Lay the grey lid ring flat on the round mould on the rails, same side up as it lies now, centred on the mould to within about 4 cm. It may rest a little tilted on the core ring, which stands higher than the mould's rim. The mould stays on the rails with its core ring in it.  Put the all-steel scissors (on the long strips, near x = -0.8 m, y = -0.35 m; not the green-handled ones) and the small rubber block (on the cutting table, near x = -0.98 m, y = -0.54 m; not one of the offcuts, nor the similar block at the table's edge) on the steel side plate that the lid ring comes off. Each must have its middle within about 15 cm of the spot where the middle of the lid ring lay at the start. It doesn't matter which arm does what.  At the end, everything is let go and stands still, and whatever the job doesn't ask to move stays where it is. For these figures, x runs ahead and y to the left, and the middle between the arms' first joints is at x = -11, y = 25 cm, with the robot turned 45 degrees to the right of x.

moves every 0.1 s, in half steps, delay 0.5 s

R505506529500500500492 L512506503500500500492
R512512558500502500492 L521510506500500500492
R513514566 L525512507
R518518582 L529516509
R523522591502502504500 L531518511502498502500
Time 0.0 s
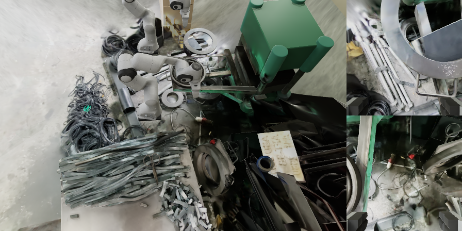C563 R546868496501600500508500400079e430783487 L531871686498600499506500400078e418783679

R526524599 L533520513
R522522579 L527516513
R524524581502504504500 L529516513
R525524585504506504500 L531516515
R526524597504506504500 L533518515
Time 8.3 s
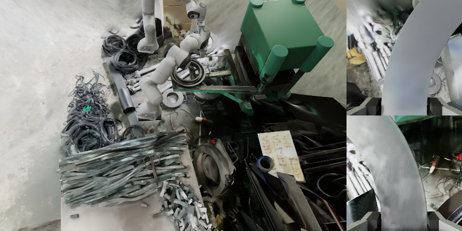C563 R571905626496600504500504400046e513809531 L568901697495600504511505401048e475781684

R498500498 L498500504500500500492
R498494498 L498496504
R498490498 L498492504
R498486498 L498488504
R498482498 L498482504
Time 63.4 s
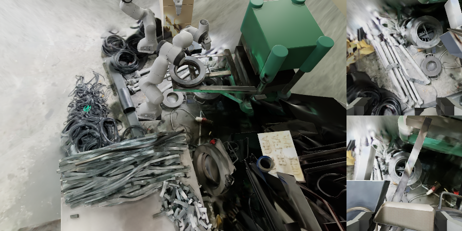C563 R572880624508599510547505412060e501796526 L517866720500600500506500400069e407788679

R503502506
R503502506
R504502504
R504502504
R504502504
R496510524
R488518543
R477528566
R471536586
R468540595
R470542599
R472544600
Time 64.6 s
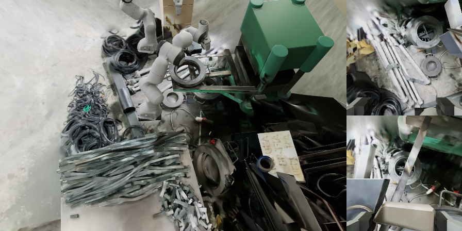C563 R571881624507599510547505412060e501796526 L517866720500600500506500400069e407788679

R476542598
R481548587
R486556577
R495562552
R503564532
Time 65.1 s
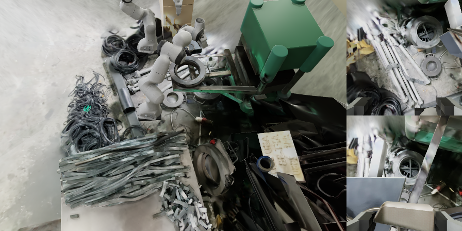C563 R564887637507599510547506412060e503802533 L517866720500600500506500400069e407788679

R510552521
R511540515
R511522515
R507510515
R505502515501502494514
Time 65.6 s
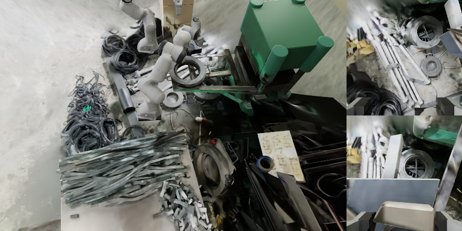C563 R559896649506599511547507412060e504811541 L517866720500600500506500400069e407788679

R505500513501500494509
R503500512501500494505
R503502510
R503502508
R501504506
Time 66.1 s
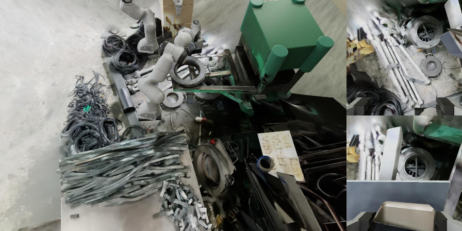C563 R559902650506599510547506412061e506814543 L517866720500600500506500400069e407788679

R502504504
R502504502
R500472502
R500438500
R483394490500500502512
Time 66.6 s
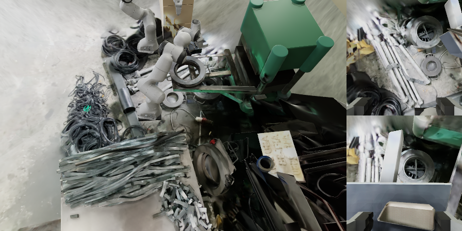C563 R560902651508599510547505412066e505815544 L517866720500600500506500400069e407788679

R462362476498500504512
R436346459498500504507
R415344445497500506500
R425392444495500506500
R443442446493500507500
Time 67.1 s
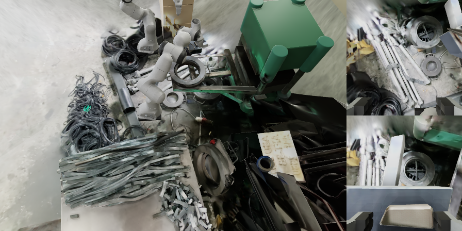C563 R561899653509599512547506412069e504814544 L517866720500600500506500400069e407788679

R462484454493500507500
R474506463495500508500
R479510470495500508500
R483504472497500508500
R485498474
